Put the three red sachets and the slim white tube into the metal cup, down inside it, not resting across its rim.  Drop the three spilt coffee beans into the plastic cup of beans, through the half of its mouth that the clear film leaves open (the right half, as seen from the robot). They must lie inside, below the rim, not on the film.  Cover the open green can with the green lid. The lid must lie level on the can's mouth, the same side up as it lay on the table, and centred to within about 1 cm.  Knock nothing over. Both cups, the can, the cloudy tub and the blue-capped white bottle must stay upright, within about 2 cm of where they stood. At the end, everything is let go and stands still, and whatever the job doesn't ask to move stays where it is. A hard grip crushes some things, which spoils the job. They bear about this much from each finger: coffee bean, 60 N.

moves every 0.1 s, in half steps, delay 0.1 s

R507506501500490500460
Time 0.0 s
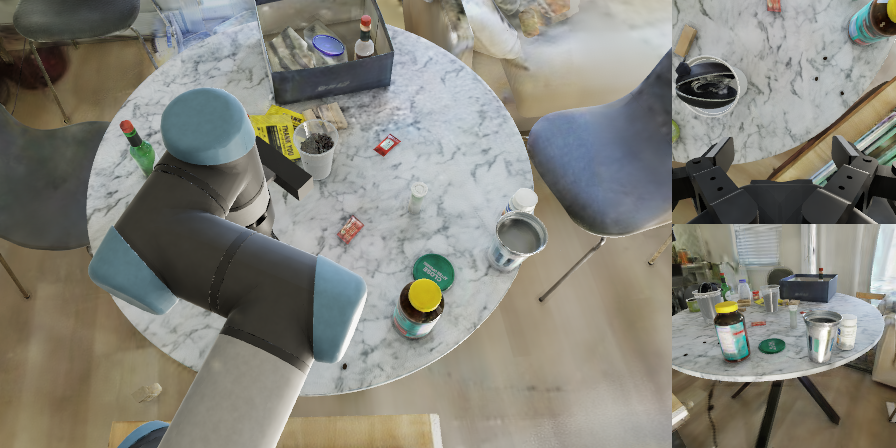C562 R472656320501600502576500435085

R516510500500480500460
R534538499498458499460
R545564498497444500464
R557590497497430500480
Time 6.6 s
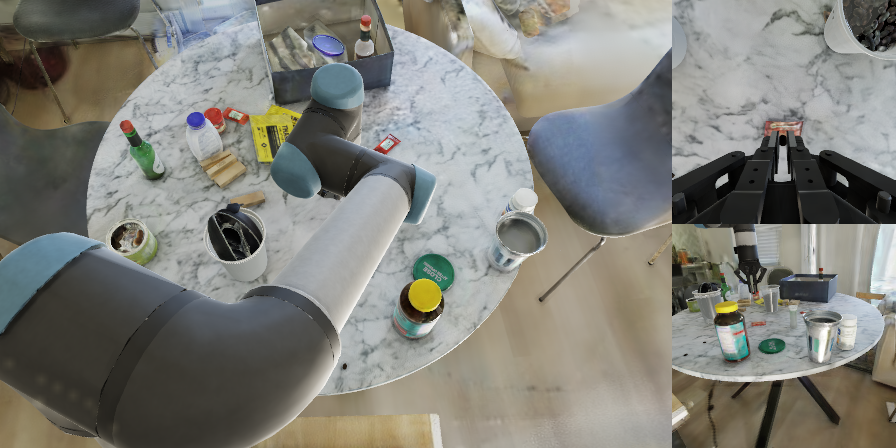C562 R499701377500600500556500583007

R476464632
R478472629
R480496607
R484510590
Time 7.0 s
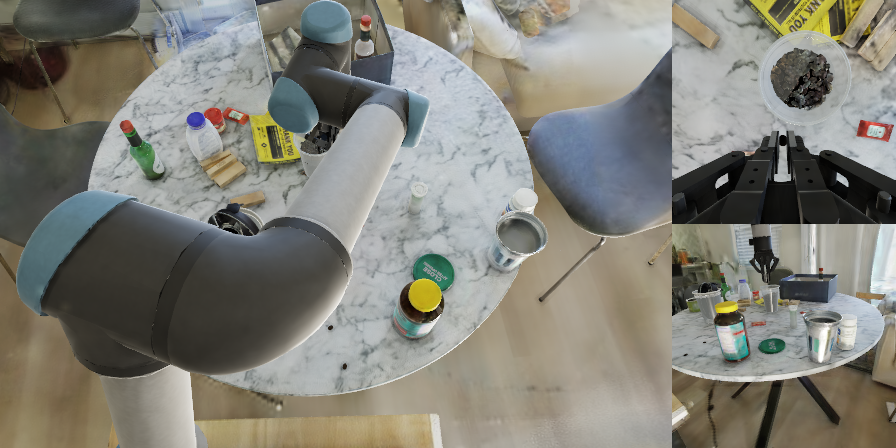C562 R495695401500600500556500583007

R488526552
R495528532
R498524509
R499518504
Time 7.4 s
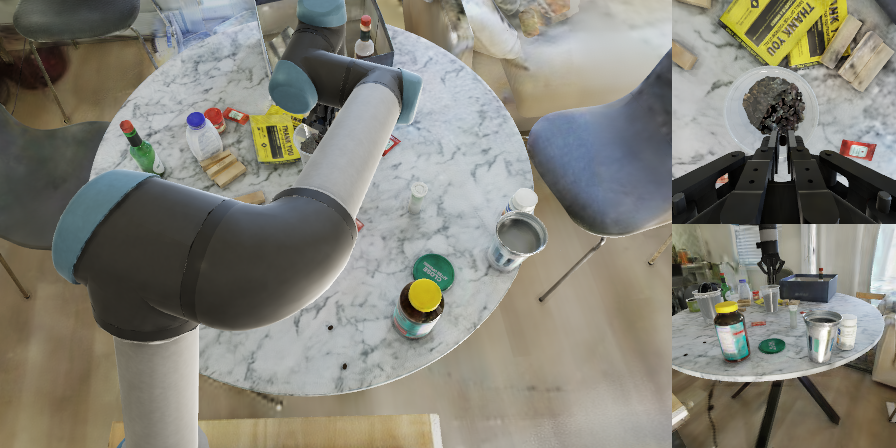C562 R493699411500600500556500583007

R499508502
R499504502
hold
hold
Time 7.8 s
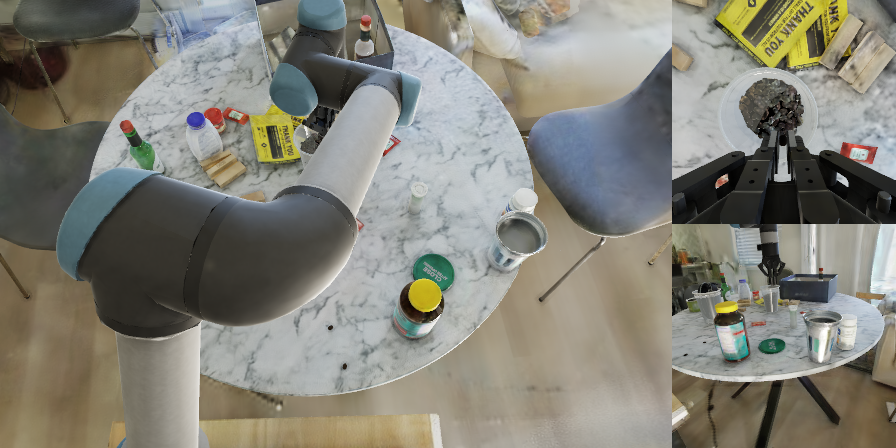C562 R493700411500600500556500583007

hold
R500498500500502500527
R500496500500502500527
R500496500500502500527
R500496500500500500516
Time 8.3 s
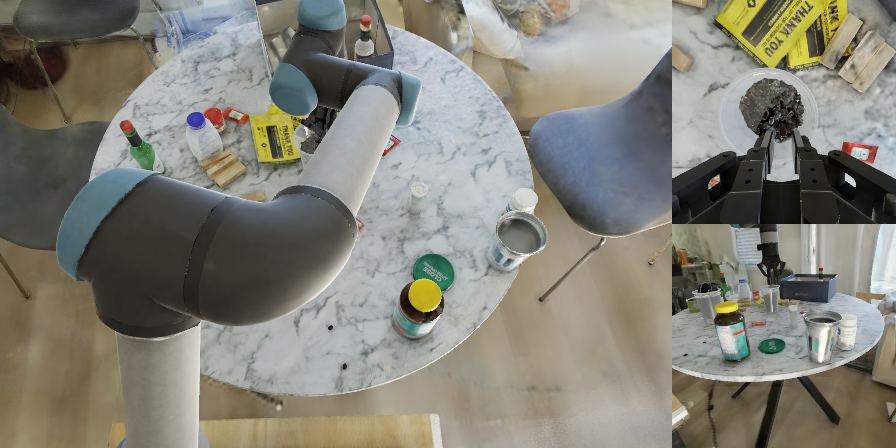C562 R493700411500600500556500583024

hold
hold
hold
hold
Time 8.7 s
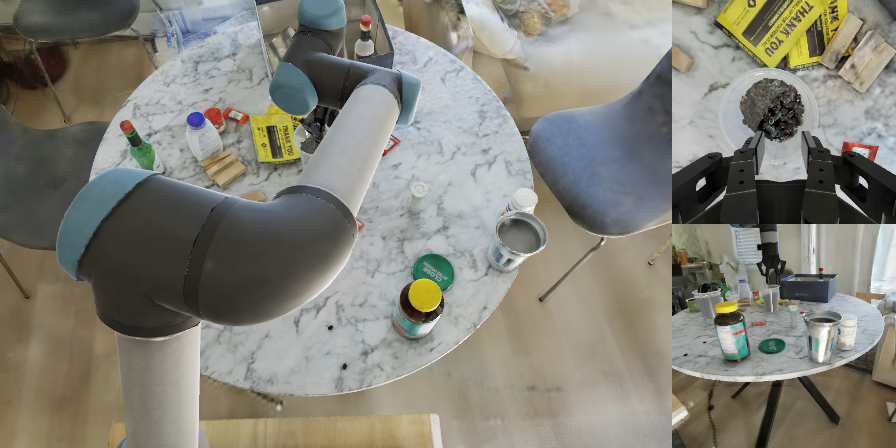C562 R493700411500600500556500583034

hold
hold
hold
R499486492500504500500
R501476483500508500500
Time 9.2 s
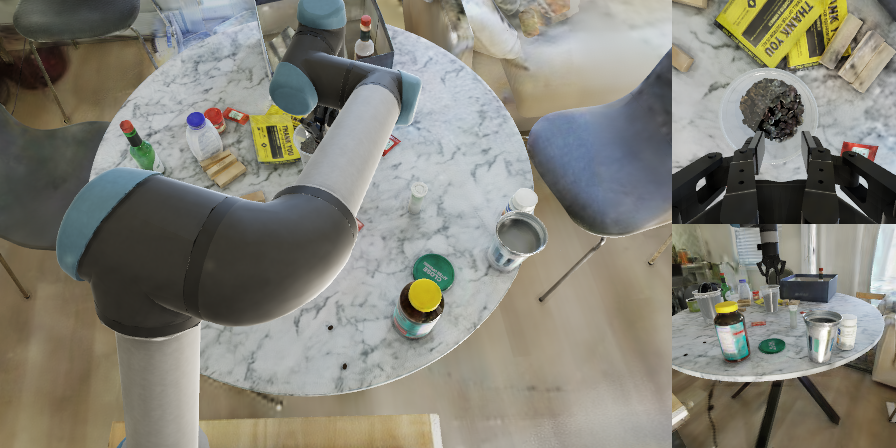C562 R493700411500600500556500583034

R500476449500528500500
R501488419500544500500
R501502388500560500500
R503512382500564500500
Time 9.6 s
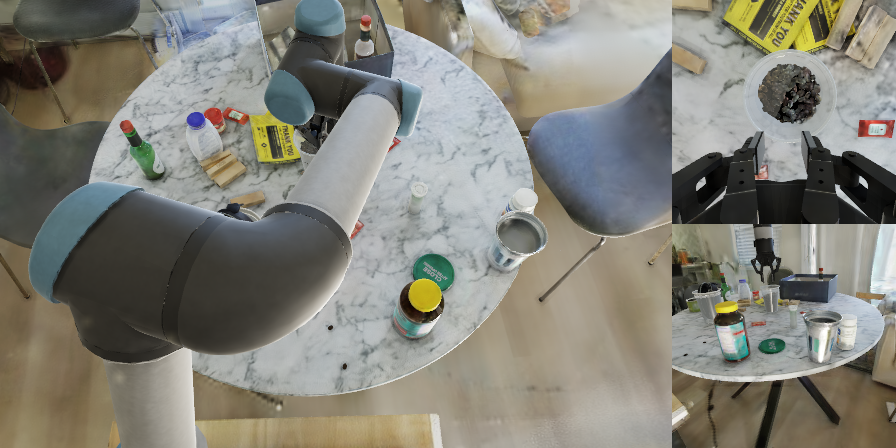C562 R493696401500600500571500570034

R504522374500568500500
R504526377500566500500
R503530376500566500500
R503532379500566500500
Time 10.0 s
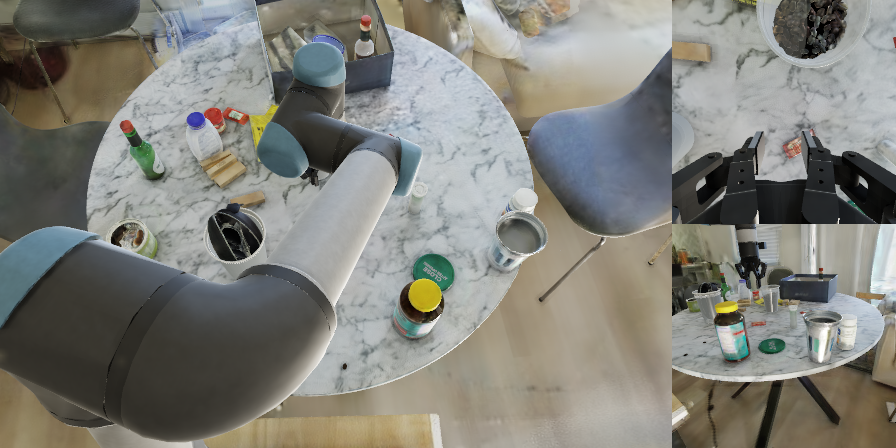C562 R493700379500600500593500536034

R504536377500566500500
R503538379500566500500
R503540379500566500500
R503540379500566500500
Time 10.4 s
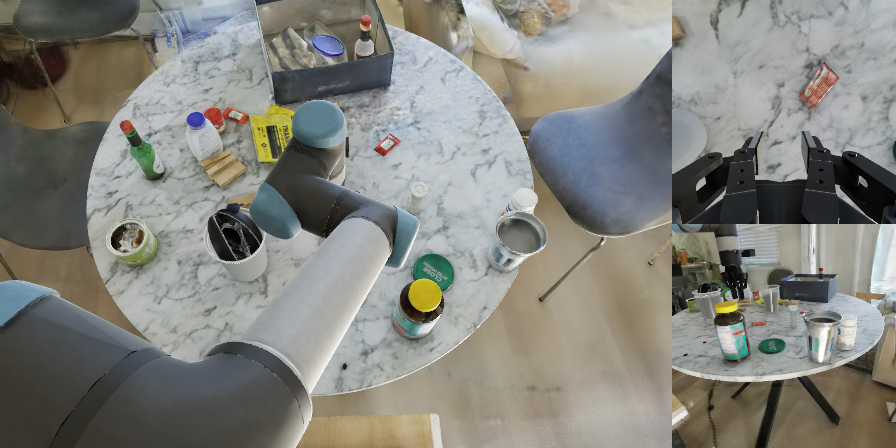C562 R493706357500600500600500495034

R503540379500564500500
R501542378500564500500
R502544380500564500500
R502544383500564500500
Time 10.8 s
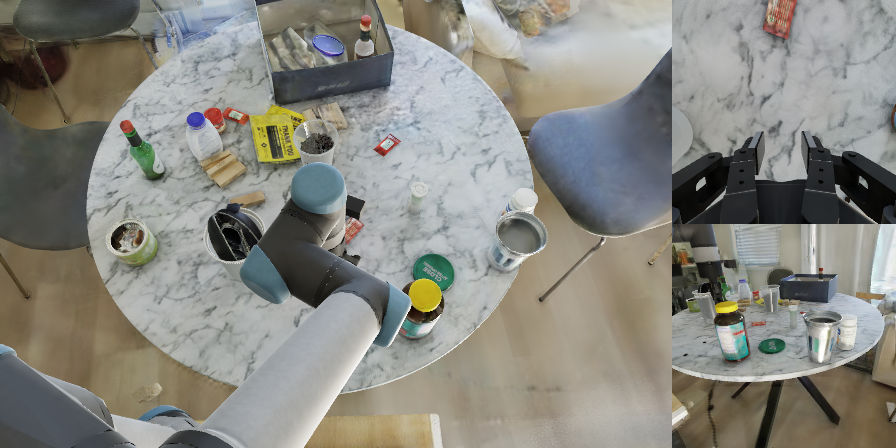C562 R493713335500600500590500456034

R502538402500554500500
R501534416500546500500
R501526442500530500500
R500522456499524502500
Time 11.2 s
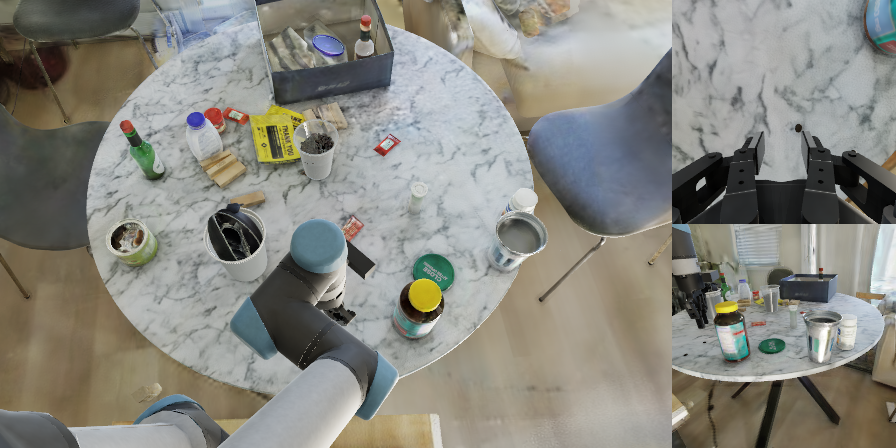C562 R493720318500600500571500429034

R500514474499512502500
R499512482500508500500
R499508492
R499506494
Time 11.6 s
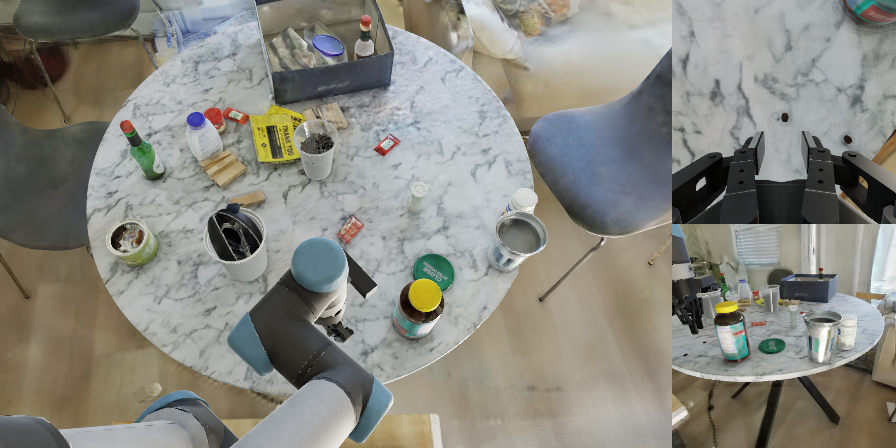C562 R493722314500600500565500424034

hold
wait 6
R508516506
R516532513
R514544511
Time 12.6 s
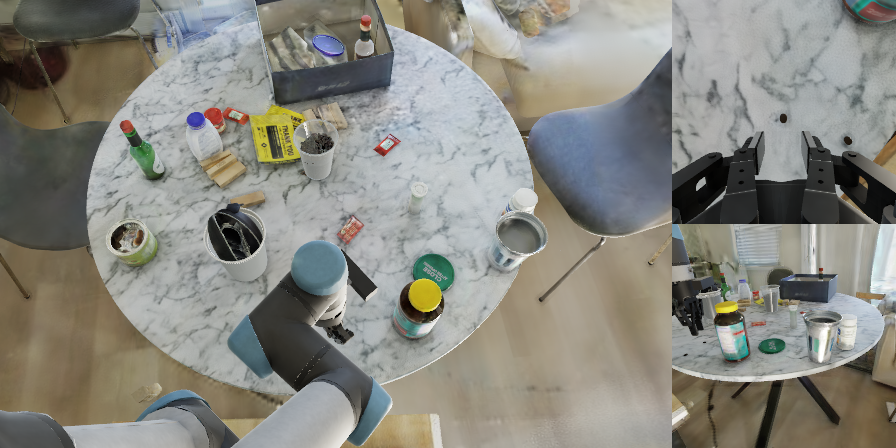C562 R494724314500600500565500424034

R508542506
R502532501
R502524501
R500514500
